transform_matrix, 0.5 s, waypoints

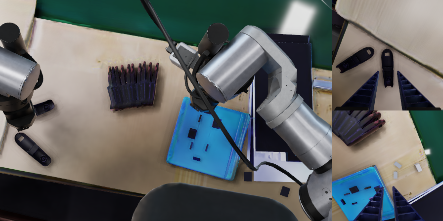R 392 -27 65, 8 15 -98, 89 -46 0, 20. L 290 361 50, -9 15 -99, 87 49 -1, 39. Camera 125 22 1117, 20 3 -98, 16 -99 0
right matrix: 0.456 0.887 0.078 0.392 0.873 -0.462 0.154 -0.027 0.173 -0.002 -0.985 0.065; gripper: 0.020
left matrix: -0.486 0.869 -0.093 0.290 0.857 0.495 0.145 0.361 0.172 -0.009 -0.985 0.050; gripper: 0.039

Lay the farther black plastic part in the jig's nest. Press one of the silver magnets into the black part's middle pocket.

right matrix: 0.459 0.886 0.074 0.390 0.872 -0.464 0.157 -0.026 0.173 -0.008 -0.985 0.065; gripper: 0.019
left matrix: -0.531 0.841 -0.099 0.291 0.828 0.540 0.149 0.363 0.179 -0.003 -0.984 0.050; gripper: 0.038
